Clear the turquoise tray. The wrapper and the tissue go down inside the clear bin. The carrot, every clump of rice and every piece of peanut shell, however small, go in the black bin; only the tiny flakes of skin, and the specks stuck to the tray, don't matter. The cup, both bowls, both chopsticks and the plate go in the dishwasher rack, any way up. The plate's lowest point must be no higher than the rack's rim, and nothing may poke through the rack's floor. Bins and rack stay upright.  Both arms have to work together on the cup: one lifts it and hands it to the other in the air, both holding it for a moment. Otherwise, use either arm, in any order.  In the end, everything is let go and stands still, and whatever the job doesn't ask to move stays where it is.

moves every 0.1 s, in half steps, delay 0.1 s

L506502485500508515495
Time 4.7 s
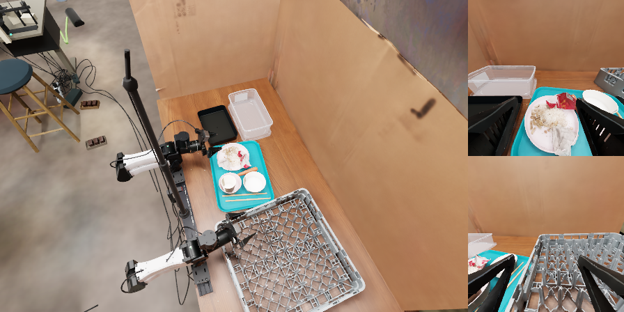C559 R514764333588499548548507412089 L477773443595511530531499405089

L512504470501516527495
L522496446503528546489
L528466431507538551490
L536460425510542556486
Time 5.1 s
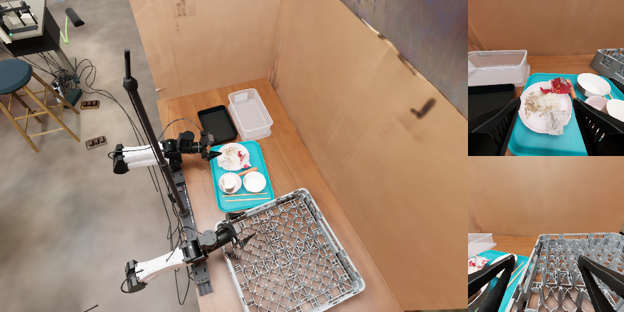C559 R514764333588499548548507412089 L478780437591536519520501402078

L538462423512544559491
L542466424510544558487
L546464425510544558490
L549464422506546557486
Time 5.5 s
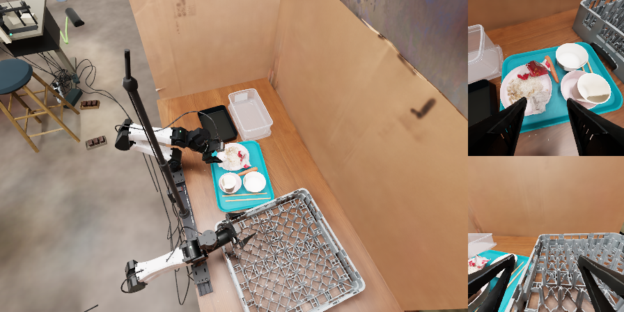C559 R514764333588499548548507412089 L482781423568573499494504400060

L552466418504548557491
L550482418499548551488
L550492418496546547492
L538514440494534530495
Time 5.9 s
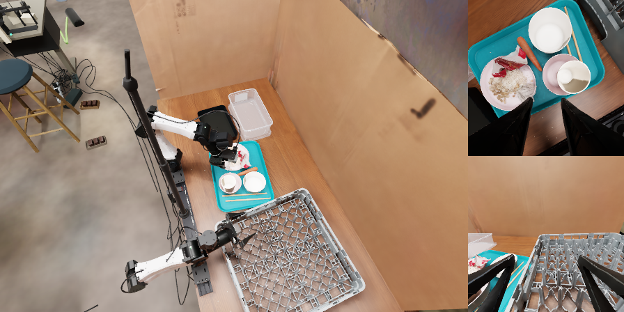C559 R514764333588499548548507412089 L486782412529595490471499404043

L531528459493524511500
L521520476494514499500
L517514482495510495500
L505510487496508499500
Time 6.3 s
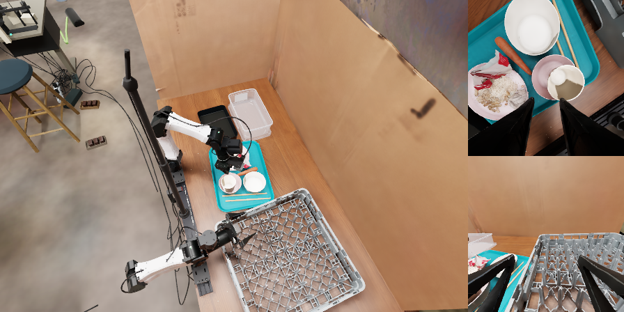C559 R514764333588499548548507412089 L490787407519597486462494408040

L503506488496508499500
L505502489496508499500
L505500489496508499500
L505498489496506499500
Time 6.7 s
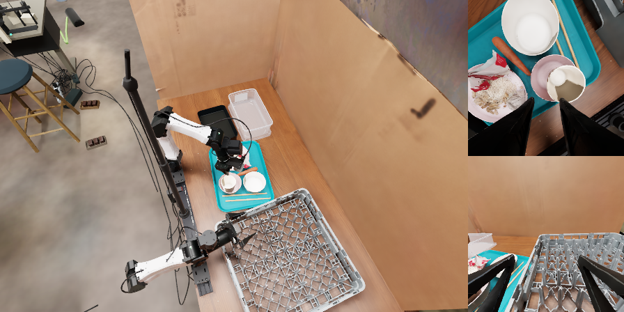C559 R514764333588499548548507412089 L490788406519597486462494408040

L507498489496506499500
L506498491
L506496493
L505494495
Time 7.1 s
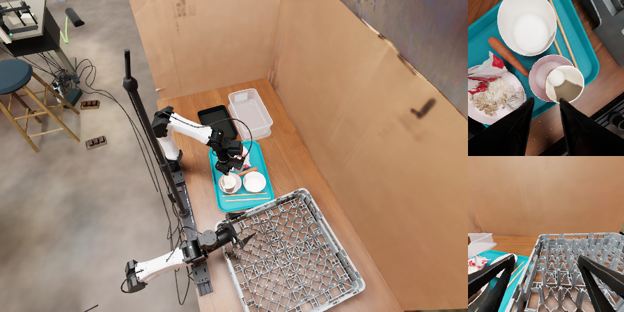C559 R514764333588499548548507412089 L490789406518597484460493409040

L505494497
L506494500
L506494500
L506496500
L506496500
L504496501
L504496501
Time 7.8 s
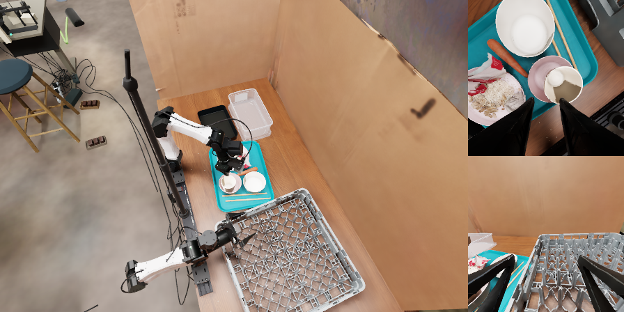C559 R514764333588499548548507412089 L490788405518597484459492409040

L502496500
hold
hold
hold
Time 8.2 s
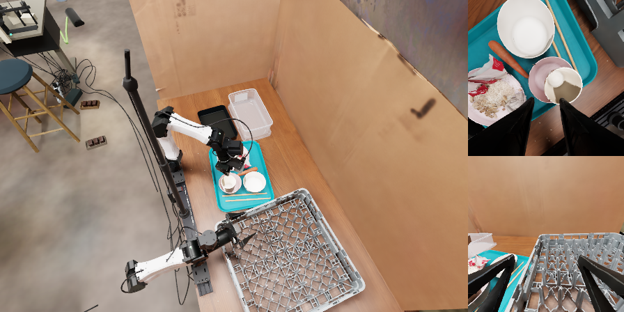C559 R514764333588499548548507412089 L491788405518597484459492409040

L509518496
L518536492
L515560491
L501576494502498507500
L485580500504498509500
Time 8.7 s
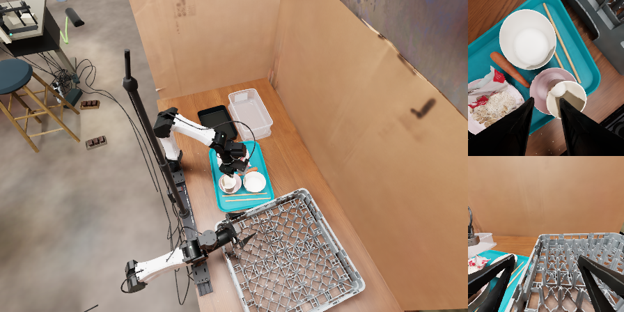C559 R514764333588499548548507412089 L497792403523596482458494410040

L474576504503498511500
L473552508503496511460
L473536508503496511460
L478526507504496509487
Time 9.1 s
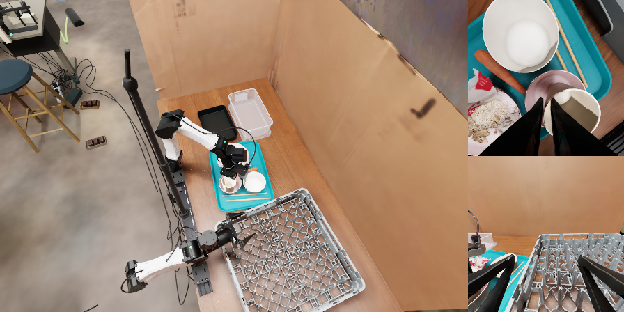C559 R514764333588499548548507412089 L497799403522596482458493410009

L477526509504496509494
L477526509504496509494
L477526509504498509494
R484494521496490499500 L497482518503496503494
R469486541494478500500 L518438527501494494494
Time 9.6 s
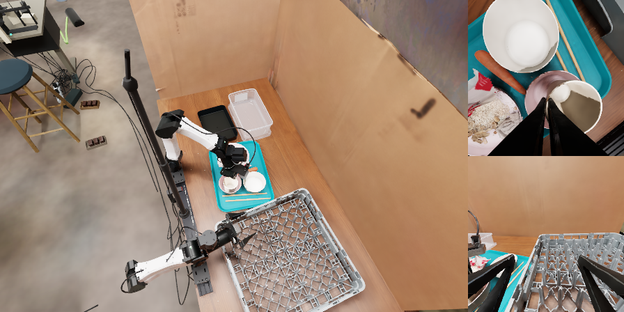C559 R513764334588500548548507413089 L497799402522596482458493410006

R454490567487468503500 L522396528502496492494
R447484577485464502500 L535360525500496485494
R446484581483462504500 L534370496477500494494
R450490576482466506500 L531396469455502507494
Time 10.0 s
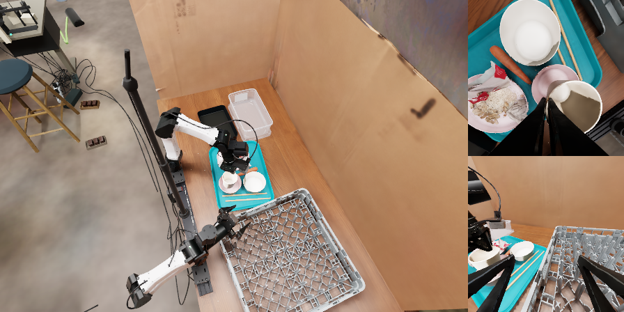C559 R505769346575511566566504425089 L497788406517597483461491409006

R450492574483466504500 L520440447440504518494
R451492576483466504500 L513472433432506524494
R454488575484466504500 L502484436439506521494
R453486577486466505500 L500482444448504516494
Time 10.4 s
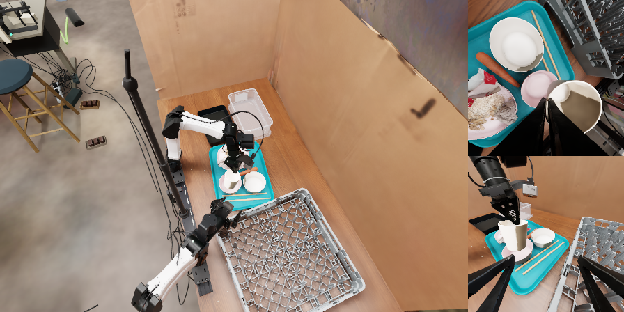C559 R495775360556528578581501442089 L499782400505592460465465413006

R462478569491470502500 L502474461464504505494
R466472561496474501500 L506470477475502500494
R479464540502482499500 L511472490485502496494
R489458526507490496500 L512476495489500495494
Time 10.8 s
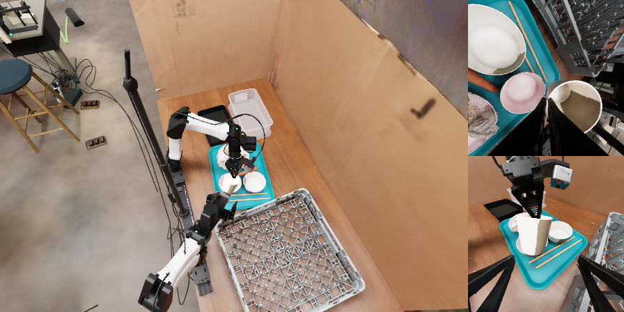C559 R489779368542539582589500454089 L497782395499585447467450420006

R496456517512494495500 L511478499491500494494
R498456516512496495500 L511480499493500494494
R498458516510496494500 L508482500495502495494
R498460514510496494500 L504488499
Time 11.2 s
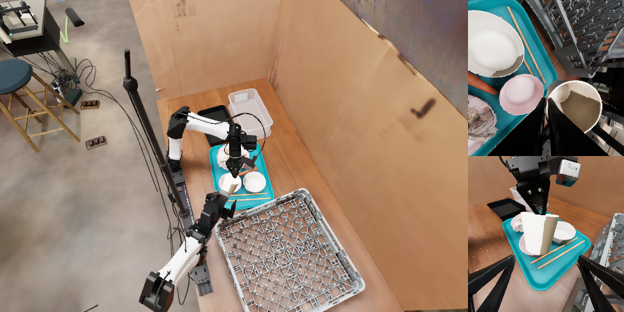C559 R489779370541539583590500456089 L498780394500583445466448422006

R497466512507496496500 L502494500
R498480508
R499490504
hold
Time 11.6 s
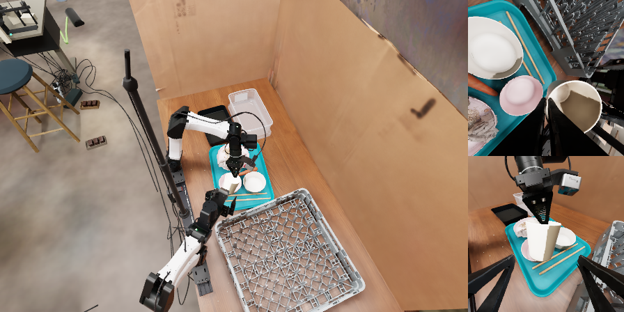C559 R488774371540535585590500457089 L499779394500583444465447423006

hold
hold
hold
R503510519502502507500
R504522540503504511500
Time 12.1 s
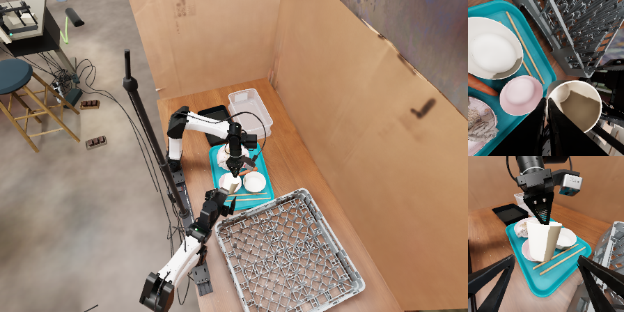C559 R488774372540534585591500458089 L499779394500583444465447423006

R510540556500504515500
R522546559498508516500
R526540550497508512500
R526532544498508508500
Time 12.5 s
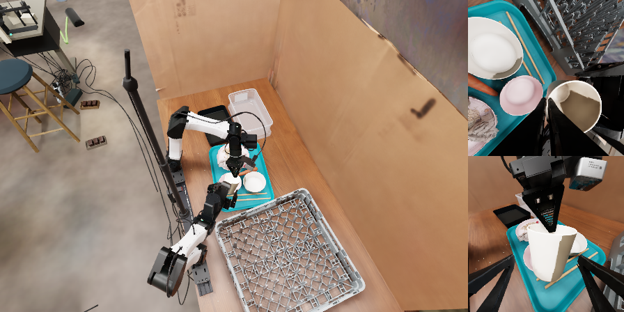C559 R490779382537536586591504459089 L499779394500583444465447423006

R517514523501506504500
R509510506499506504500
R505502497501506502500
R505502497501506502500
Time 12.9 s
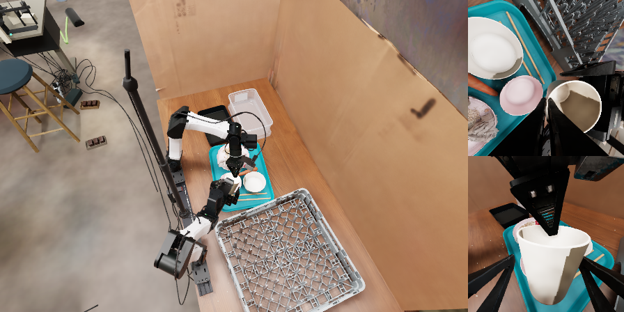C559 R492782387537537585591506459089 L499779394500583444465447423006

R505502497501506502460
R503504497500504502460
R500502498501502502460
R498502500501500502460
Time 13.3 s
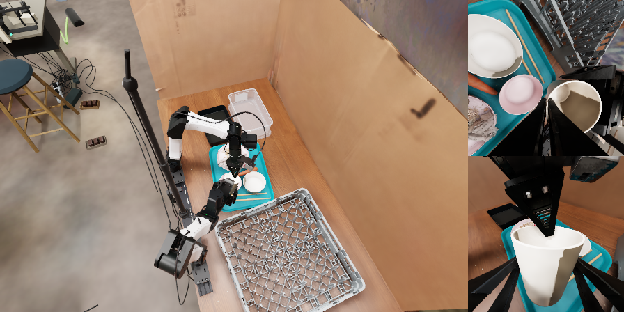C559 R493782387538537585590505457069 L498779394500583444465447423006

R498502500501500502460
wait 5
L502500499500500500526
L502500499500498500526
R499506496 L506476510500498500516
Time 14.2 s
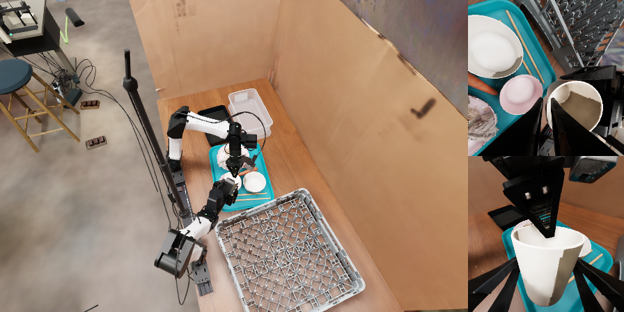C559 R493781387538536585590508456069 L499779394500583444465447423022

R499508496 L509452521
R511510464492500498490 L517446546509470506500
R526512432490502499490 L523460564516446510500
R560476412492504500490 L506502574526422527500
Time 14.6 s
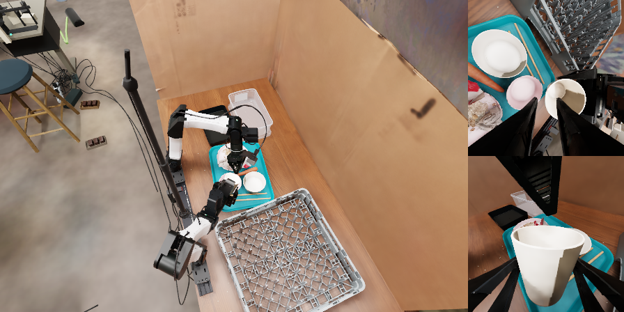C559 R493782384539538584589509455068 L502772398505583445470448420030

R586438415496504499490 L495524577532408535500
R606438426488508507490 L505526578534400536505
R617440439481508516490 L514528582534394536505
R625458439472512522490 L517528587537392534500
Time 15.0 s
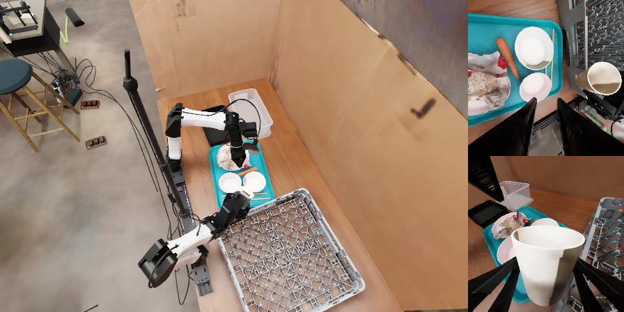C559 R510781367544552573581513442068 L504772408513591461513459410034

R632468437469516525490 L520526590537390532500
R641466433467518523490 L520528592537390532500
R648466429465522522490 L513534594539390535500
R654470422462524521490 L510544589537396532505
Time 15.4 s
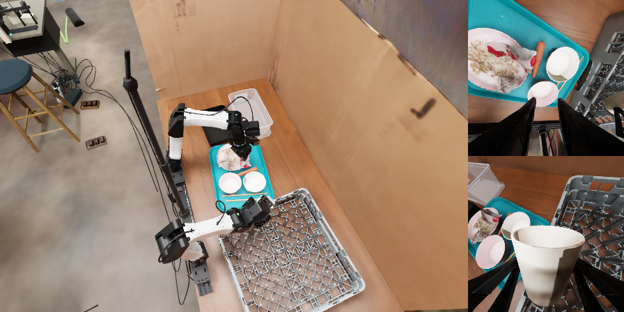C559 R530779354538575554567518428068 L508774418513598483561478424035

R658474415460528521490 L509554585536402528505
R660480409455530522490 L500564564529428522500
R657484404455530523490 L492568546521452516500
R643498411458528518490 L488554530514474510500
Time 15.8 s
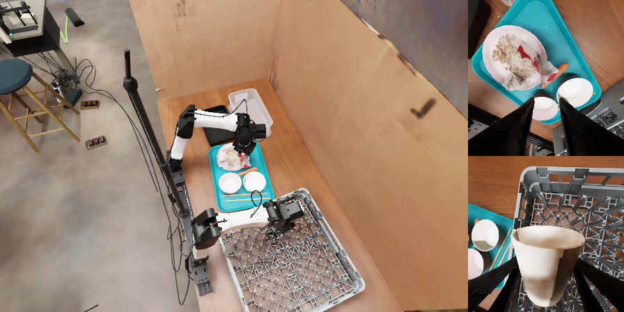C559 R554777343526592530551513415068 L511782428505600500589496454039

R627512415464524513490 L482550522510484511500
R580532438473516508490 L481540518509490513500
R546546456484510500490 L480534515509492513500
R520536472490506499490 L480530515507494512500
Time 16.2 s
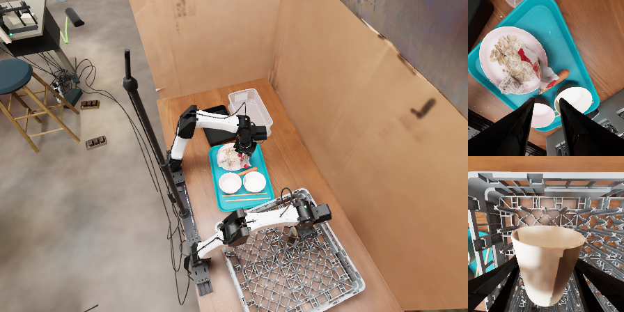C559 R571781333519597512541503409068 L512785429505600502592496460039

R508530477494504500490 L480528513507496512500
R499526479495504505490 L480528513507496512500
R495524480497502505490 L480528513507496512500
R497518481497502505490 L483524510506496510500
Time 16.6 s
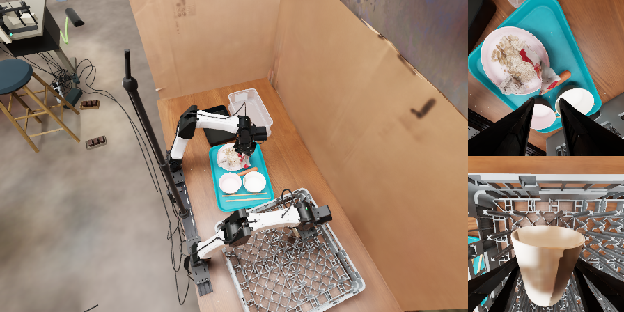C559 R573784333521597510540501408068 L511786430504600504592498461039

R497516481497502505490 L490514508503498505500
R499512481 L495504505
R499512481
R498512483
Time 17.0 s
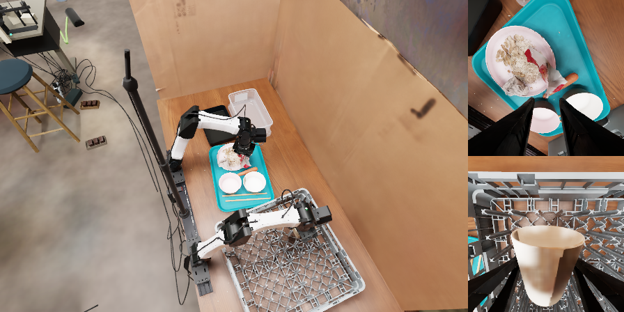C559 R573784332521597510539501408068 L509788431500600506592502462039

R497510489
R497508495
R498504500
hold
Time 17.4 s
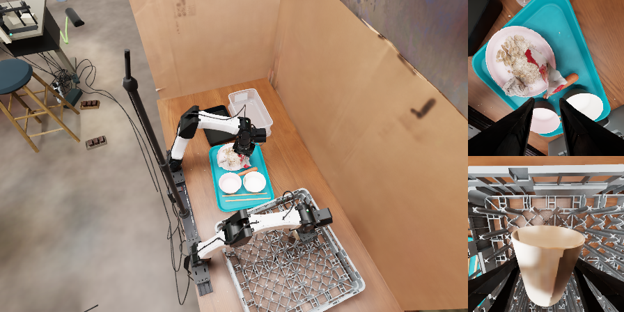C559 R573786331519598509538501408068 L509789431500600506592502462039

hold
hold
R502516500498492500490 L503518503500492500500
R505534503499486498490 L507540506500482500500
R503532503498488500490 L503564505500482502500
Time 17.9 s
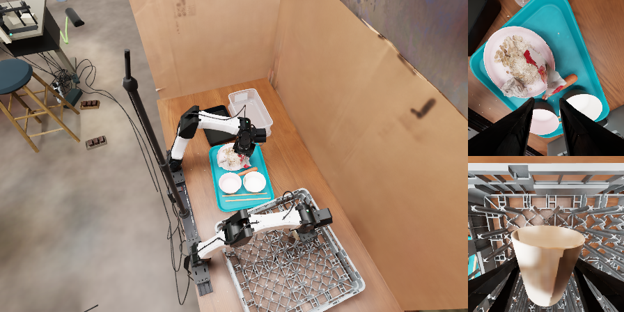C559 R573787331520598509540500408068 L510790431502600506593501463039

R498520501500492502490 L499582504501484504500
R501506502500496500519 L493578502500490506500
R501502502500498498519 L491564502500494506500
R481478493501500496516 L493536502501496504460
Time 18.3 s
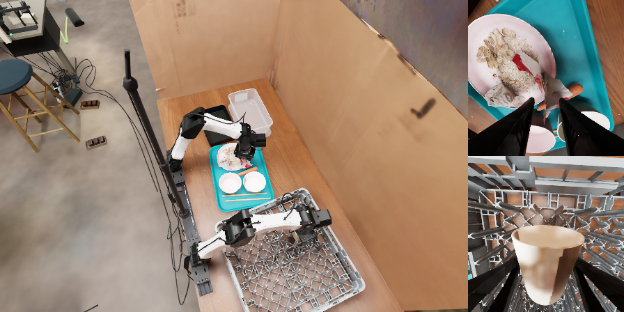C559 R573790331519598509543500410078 L511801432502600506595500470039

R460454486501500494500 L496518501501498504460
R436420475502500492500 L498510501501498504477
R427386469503500486500 L498510501501498502477
R423400517507484489491 L512464503501498496477
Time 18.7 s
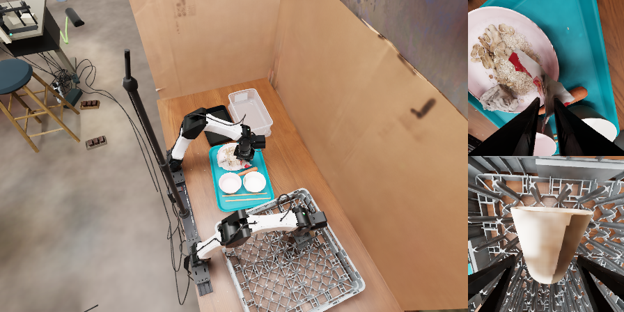C559 R565788328516598508543500410086 L510804432501600506596501471023

R424432569507468496491 L524418502501500488490
R439474625509454504483 L528374505502500486490
R450496663512444509487 L530344506503500482490
R457506669515442512482 L522346535505500481490
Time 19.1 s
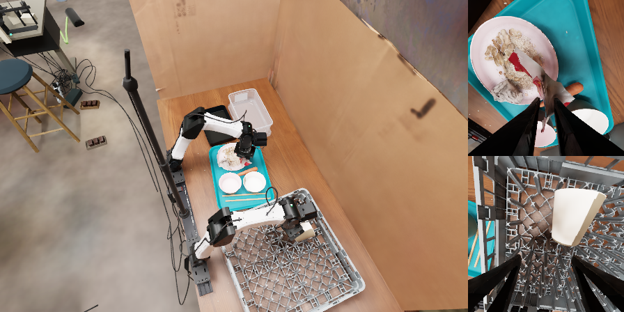C559 R555779336514598511556501417068 L510795432498600506596503471023

R462514664515444514488 L519360561507500481490
R460512665515444514483 L516406605513502483490
R460504671518444511488 L517444633517506482490
R457498675519448507489 L515470650521510483490
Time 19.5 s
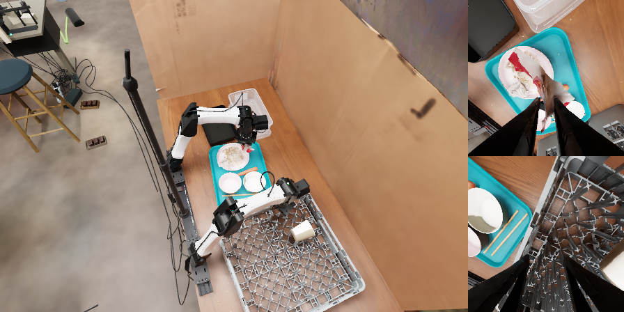C559 R548784362500599517578511438044 L512779444504600509597499476023

R451498673519454505494 L518476655521514481490
R448512654518466503500 L520478654523516483490
R449526635516476502500 L521480652522518485490
R465536588509488504500 L527484653522518485490
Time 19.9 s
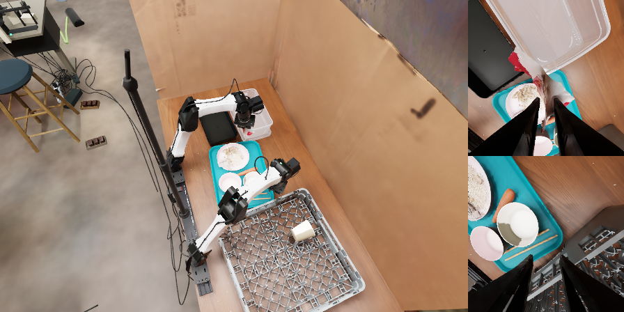C559 R540788386492597521590517459036 L514777470514597518597491477023

R482540553505496503500 L527484653522518485490
R494528530 L527484652522516485490
R495520519 L528482650521516483490
R488514513 L529482637519516484490
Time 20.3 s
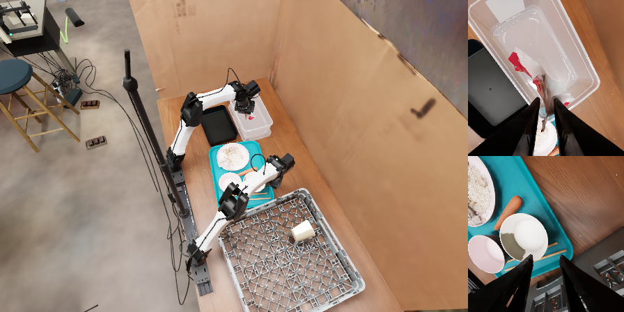C559 R538794394491597522592517464036 L516777498522593529595485474023

R489508512 L530482625517518484490
R489506512 L531482595514518487490
R488506513 L530482568511518488490
R488506513 L526480534507516489490
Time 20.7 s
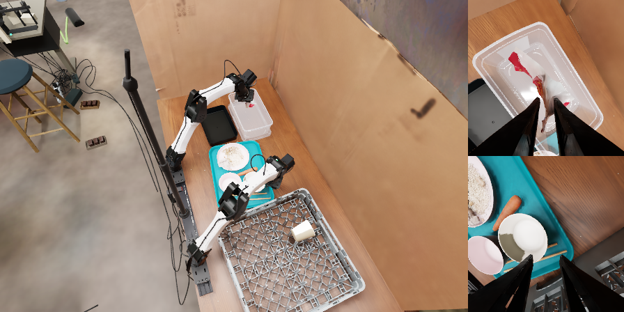C559 R538795394491597522591517464036 L517778519528589537594482471023

R489506512 L524480512504514491490
R487504511 L520480501504510493490
R489504510 L521480499504510493490
R492502506 L519480499503508495490
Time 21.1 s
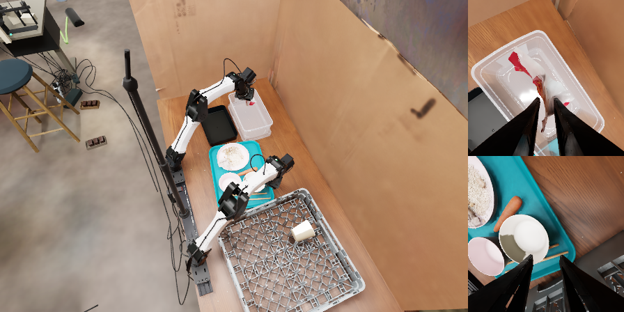C559 R537795395490597523591518463036 L518778522530588537593481469023

R497500503 L517482498501508494490
L517484498501508496490
L511494497
L505502495
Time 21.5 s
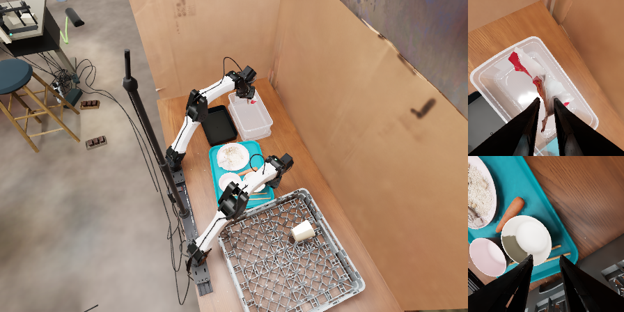C559 R537796395489597523591519463036 L520775523534586538592479466023

L501504496
L501502496
hold
hold
